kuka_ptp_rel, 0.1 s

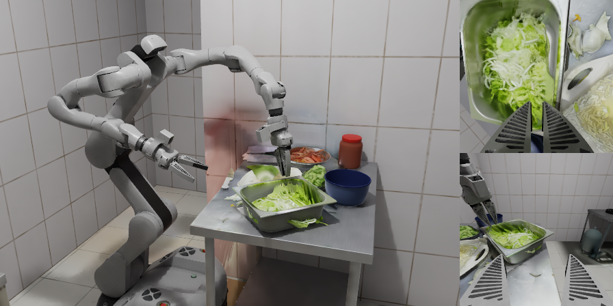R joints -127 3 9 -162 6 -16 5, 341 -268 184, 94 -1 -35, -1 -100 1, 119. L joints -51 8 117 -67 -19 10 -59, 631 -52 143, 23 -11 -97, -68 69 -24, 20. Camera 972 -1673 828, -32 88 -34, 94 34 0

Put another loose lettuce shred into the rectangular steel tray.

R: GRIP(118.6)
L: PTP_REL {A1 -0.21, A2 1.92, A3 0.20, A4 -0.66, A5 1.37, A6 -3.59, A7 -0.91}
L: GRIP(21.1)
